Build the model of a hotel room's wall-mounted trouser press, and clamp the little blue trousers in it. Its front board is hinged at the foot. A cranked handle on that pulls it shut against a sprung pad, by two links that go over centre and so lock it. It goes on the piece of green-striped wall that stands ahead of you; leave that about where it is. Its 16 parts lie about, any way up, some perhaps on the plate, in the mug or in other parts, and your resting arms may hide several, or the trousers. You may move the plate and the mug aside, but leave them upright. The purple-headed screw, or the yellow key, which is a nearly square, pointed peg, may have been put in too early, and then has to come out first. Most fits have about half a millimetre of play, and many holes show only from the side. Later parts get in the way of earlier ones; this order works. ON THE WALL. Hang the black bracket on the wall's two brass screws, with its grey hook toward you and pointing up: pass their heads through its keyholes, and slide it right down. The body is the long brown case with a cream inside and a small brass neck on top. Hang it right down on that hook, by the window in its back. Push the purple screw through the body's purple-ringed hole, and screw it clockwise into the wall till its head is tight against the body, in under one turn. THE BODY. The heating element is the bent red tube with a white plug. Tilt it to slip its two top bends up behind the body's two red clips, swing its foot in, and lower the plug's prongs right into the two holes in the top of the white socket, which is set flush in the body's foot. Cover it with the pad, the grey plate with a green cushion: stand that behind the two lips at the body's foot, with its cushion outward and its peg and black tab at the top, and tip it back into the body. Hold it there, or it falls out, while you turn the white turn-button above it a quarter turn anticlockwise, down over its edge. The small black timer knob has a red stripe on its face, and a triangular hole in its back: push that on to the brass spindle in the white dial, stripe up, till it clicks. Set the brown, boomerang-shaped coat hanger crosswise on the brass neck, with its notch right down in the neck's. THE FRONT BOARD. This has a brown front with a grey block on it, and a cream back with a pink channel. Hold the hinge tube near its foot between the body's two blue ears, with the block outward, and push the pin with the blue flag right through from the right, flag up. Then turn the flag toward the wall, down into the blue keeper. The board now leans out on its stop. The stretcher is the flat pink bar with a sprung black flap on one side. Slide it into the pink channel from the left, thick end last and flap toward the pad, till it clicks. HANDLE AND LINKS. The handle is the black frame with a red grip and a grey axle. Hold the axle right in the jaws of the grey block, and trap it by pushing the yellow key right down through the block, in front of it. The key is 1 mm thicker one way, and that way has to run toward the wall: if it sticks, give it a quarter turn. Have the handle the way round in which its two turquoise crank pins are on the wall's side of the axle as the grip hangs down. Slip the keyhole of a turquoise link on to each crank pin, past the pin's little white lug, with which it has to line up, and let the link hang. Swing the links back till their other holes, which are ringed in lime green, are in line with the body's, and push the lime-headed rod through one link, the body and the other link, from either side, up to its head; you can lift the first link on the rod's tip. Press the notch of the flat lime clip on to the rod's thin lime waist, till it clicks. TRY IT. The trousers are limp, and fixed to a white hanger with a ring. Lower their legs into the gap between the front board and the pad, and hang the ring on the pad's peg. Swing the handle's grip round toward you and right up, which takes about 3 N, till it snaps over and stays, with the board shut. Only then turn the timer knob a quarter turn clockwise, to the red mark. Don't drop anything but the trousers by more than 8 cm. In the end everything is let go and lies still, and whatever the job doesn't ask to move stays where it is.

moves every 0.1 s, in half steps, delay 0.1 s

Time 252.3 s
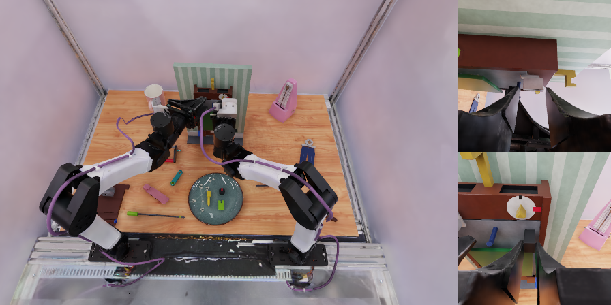C560 R502665391503494600600499497014 L482655391540502592497400503037

R498502506 L496500502
R498502506
R498502506
R498502506
